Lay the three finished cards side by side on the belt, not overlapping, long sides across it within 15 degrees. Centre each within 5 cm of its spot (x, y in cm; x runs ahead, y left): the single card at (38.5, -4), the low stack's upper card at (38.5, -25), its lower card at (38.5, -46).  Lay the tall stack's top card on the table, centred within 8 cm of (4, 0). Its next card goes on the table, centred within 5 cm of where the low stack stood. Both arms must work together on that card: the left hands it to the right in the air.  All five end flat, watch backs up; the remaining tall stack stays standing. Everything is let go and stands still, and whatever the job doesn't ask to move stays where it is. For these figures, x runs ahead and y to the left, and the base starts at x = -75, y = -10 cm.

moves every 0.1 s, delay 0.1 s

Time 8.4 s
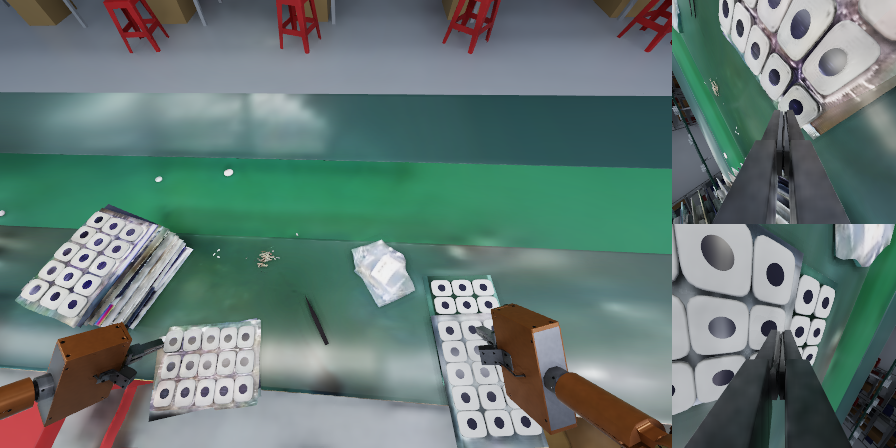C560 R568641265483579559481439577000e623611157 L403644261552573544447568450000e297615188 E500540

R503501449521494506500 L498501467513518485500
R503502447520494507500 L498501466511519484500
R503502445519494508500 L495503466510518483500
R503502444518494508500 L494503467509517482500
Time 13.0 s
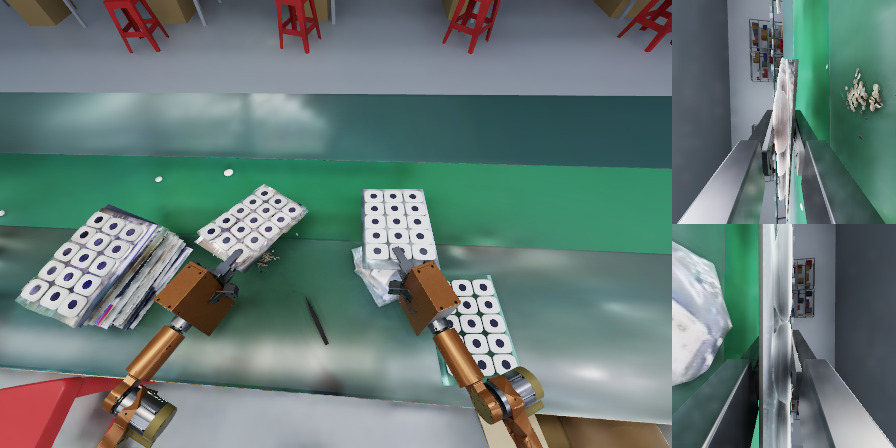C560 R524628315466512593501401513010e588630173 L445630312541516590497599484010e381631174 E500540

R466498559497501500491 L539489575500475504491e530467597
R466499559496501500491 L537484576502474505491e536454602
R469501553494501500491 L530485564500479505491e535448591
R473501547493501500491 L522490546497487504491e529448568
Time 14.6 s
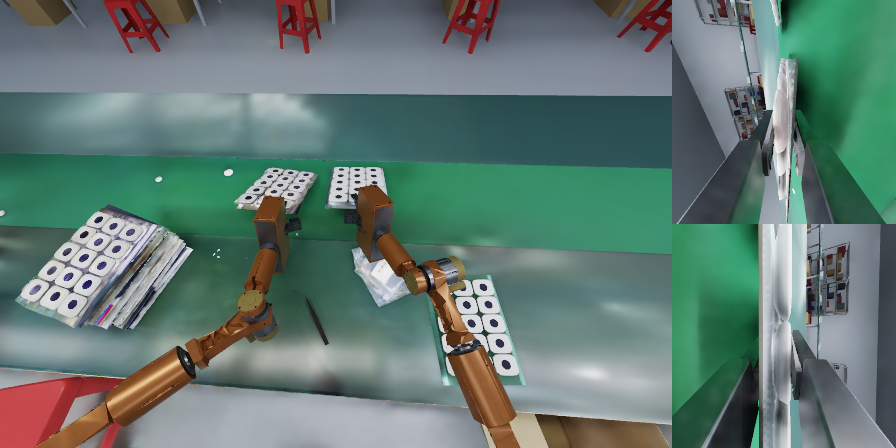C560 R507636350467535588502408538010e567620210 L462636345502536593493593464010e399604219 E500540

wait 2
R501500501500500500514 L500501500500500500514
R501500501500501500511 L500502500500501500511
R500501500499500499532 L500503501498501499531
R500504500497499497528 L500504501496500499528
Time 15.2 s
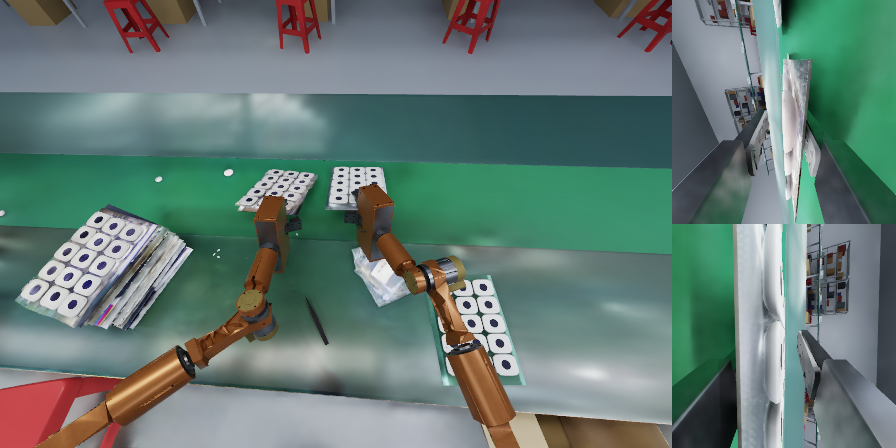C560 R507637350467536587502408539041e566619211 L462636345503537593493593463040e399604220 E500540

R499508501493499494540e488496507 L500507501492499499540e499491511
R498510502491499491534e483493511 L499511502488499498534e500487515
R497512502489498490514 L499512503486499498514
R497513501488498489500 L499512503486499498500
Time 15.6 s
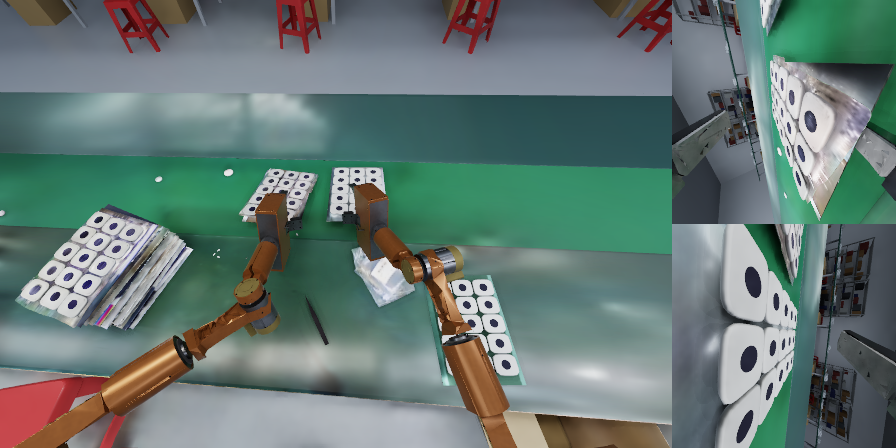C560 R506641350470551580491415551084e562617215 L461641346503552585495585448083e400599223 E500540

R497510502490498490500 L500510503488500497500
R497508502491498491500e476489511 L500509503489500498500
R506504483495500495500e488509488 L500504482494499499500
R512501462 L501499461
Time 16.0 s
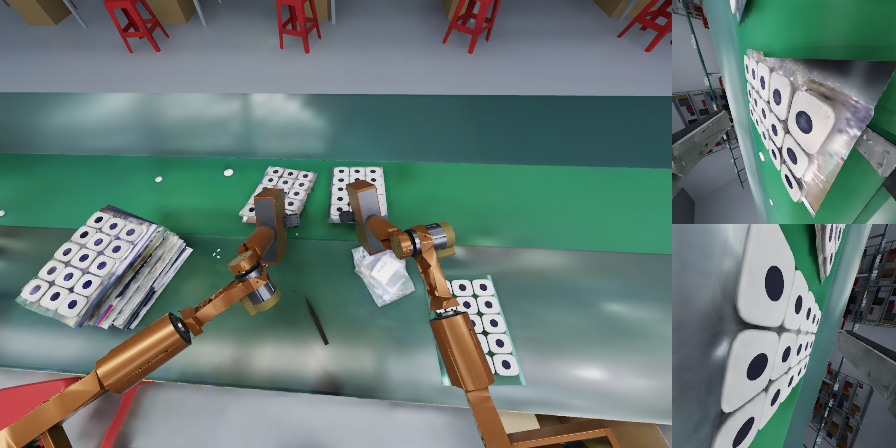C560 R504642349474563573480423560084e559614218 L460642345503563577497577437083e400597226 E500540

R522496457499500500460 L497497457499501500460e473534481
R528491459497501499460 L491491461498502500460e468527490
R539490466493503497460e518509484 L476479478496506502460
R548488473489504497460e517501496 L463472492494509503460
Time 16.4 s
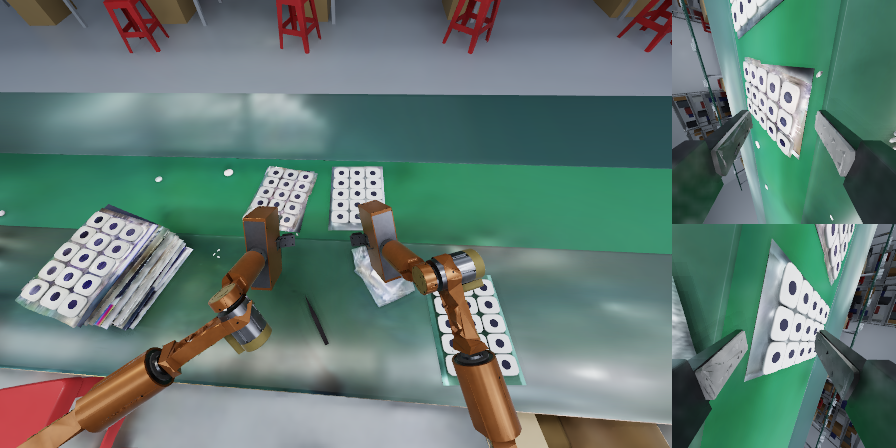C560 R517641330477569569480428566032e566621209 L457638328507567574492574433031e390607222 E500540

R545489479490504497468 L456466498494510502469
R540491482491503497486 L454463498493511502487e451496525
R539494483491503497500 L452463499493511503500e449489530
R539495484491503497500 L450463500493512503500
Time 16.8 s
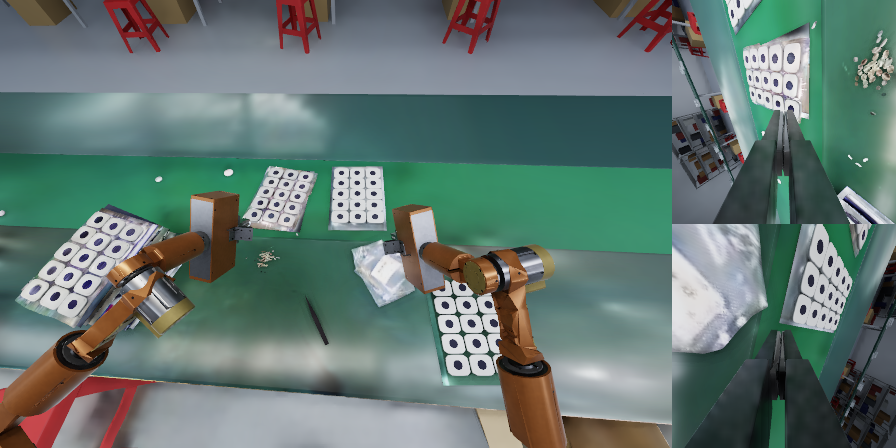C560 R535637321483579558480439577000e574619209 L437623328515575565477566429000e373608229 E500540

R539498483491503497500 L449467500493512503500
R540500483491504497500 L449471500493512503500
R540502484490504497500 L447476501492513503500
R539504484490503497500e513496501 L445481501492513503500
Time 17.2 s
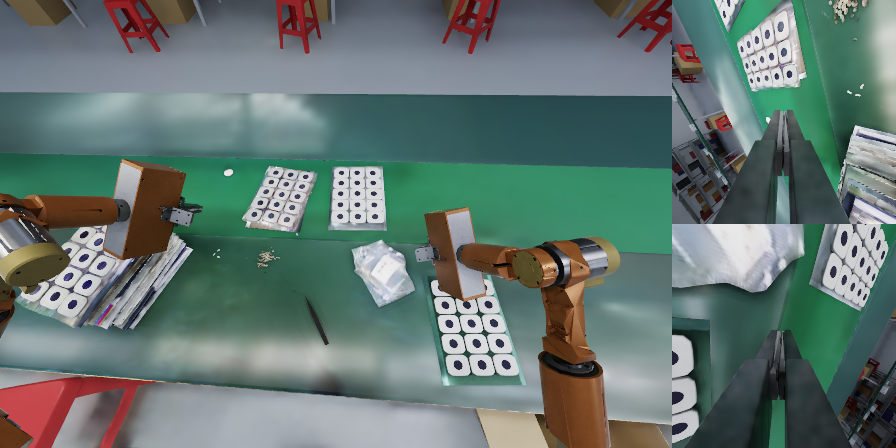C560 R551636312489588547482452586000e581617210 L416610329523583551459556428000e357601239 E500540

R538506485491503498500e512497499 L444487502492513503500
R536507486492504498500 L443492502491513503500
R531510488493503497500 L444495502491513503500
R525511490494502498500 L446496502492513503500
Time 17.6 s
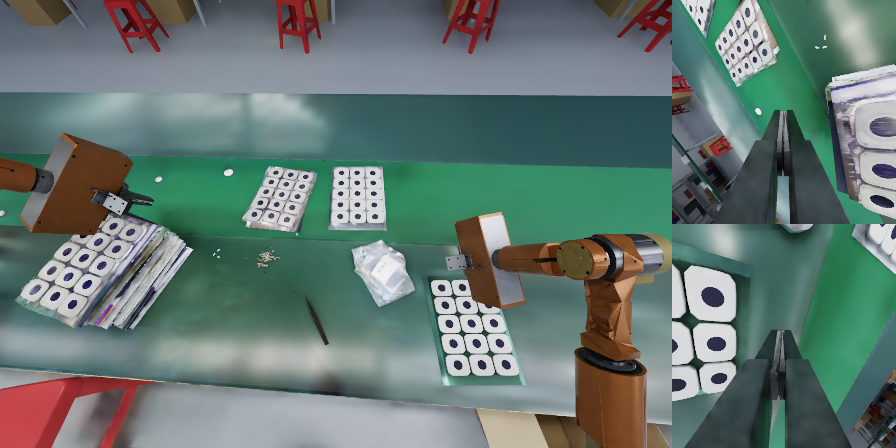C560 R565639306493593536484463592000e587615209 L392607330527590534441544433000e342593245 E500540

R519512492495502499500 L458502502494509503500
R515512494497501499500 L469507502495506502500
R507511497 L483510501498504501500
R503510499 L495513500
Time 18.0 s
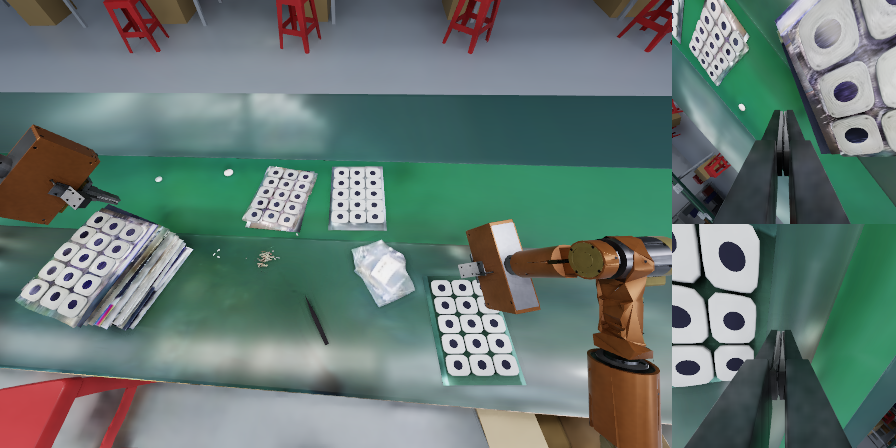C560 R571644303494595531485468594000e590615208 L377609331527593525432537437000e334588247 E500540

R501506500 L499508500
R501502500 L500503500
hold
hold
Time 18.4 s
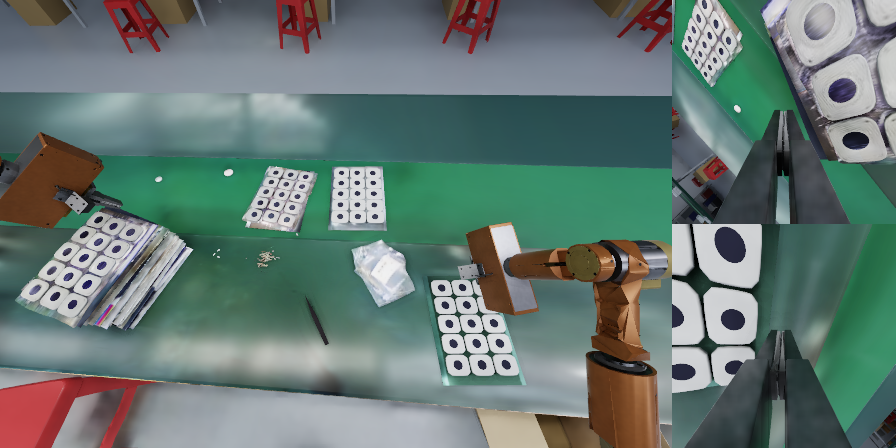C560 R571645303494595531485468594000e590616207 L377611331527593525432537437000e333590246 E500540

R501509500499501500500 L499509500
R501517499 L498517500
R500518499 L498518499499499500500
R500516499 L499516499
R500509494 L497509493
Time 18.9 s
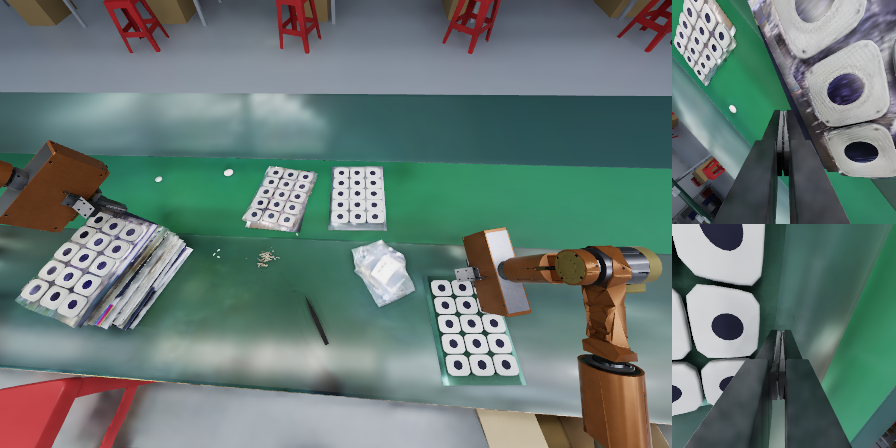C560 R571652303494595531486469594000e590618204 L376617331527593525432537436000e331593244 E500540

R501502488 L495502486
R500500478 L493501477
R500501469 L492502470
R501501465 L492502476
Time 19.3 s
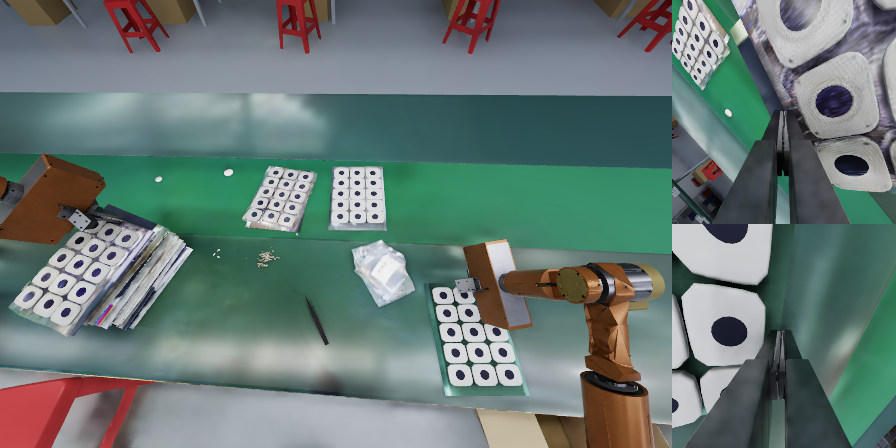C560 R571653294495595531485469594000e591621198 L374618322527593525432537437000e329597240 E500540

R500501464 L495502485
R500501468 L498492493
R501501472 L500483499
R501501481 L498482494502500497500
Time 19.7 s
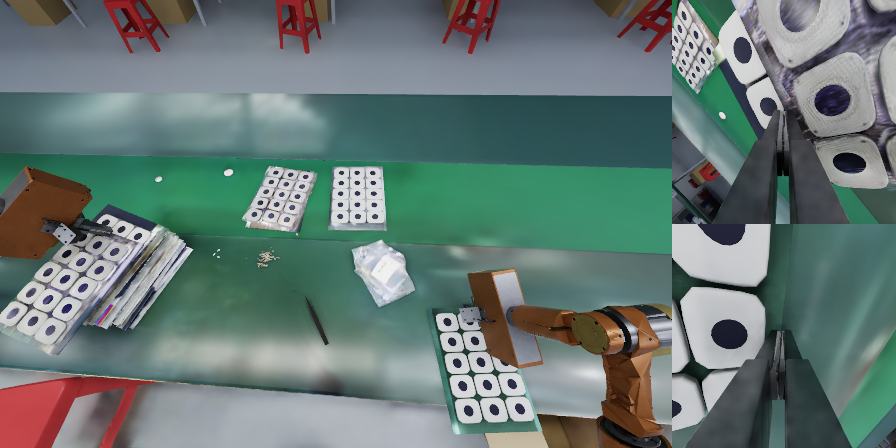C560 R570653281495595531485469594000e594624188 L372615318527593525432537436000e325600236 E500540

R500501488 L495484486505500495500
R500492494 L489491471510500490500
R500483498 L486496460514500486500
R500482493504500500500 L483501454515499485500
